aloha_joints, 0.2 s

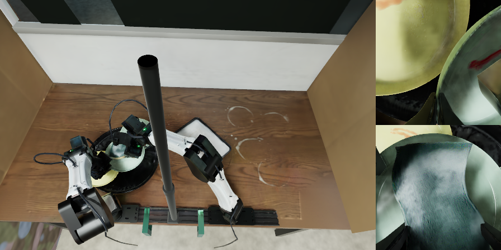R joints 56 122 99 -37 -16 -28, 258 218 111, 4 55 -83, 100 -3 3, 58. L joints 30 63 39 -59 18 -25, 179 292 91, 25 -21 -95, 77 -55 33, 3. Camera -168 -39 987, 55 -1 -84, 2 -100 3
[0.516, 1.096, 0.677, -1.035, 0.318, -0.437, 0.03, 0.974, 2.135, 1.736, -0.640, -0.280, -0.484, 0.61]

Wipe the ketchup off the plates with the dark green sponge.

[0.522, 1.098, 0.685, -1.037, 0.318, -0.431, 0.00, 0.980, 2.177, 1.735, -0.642, -0.308, -0.491, 0.18]
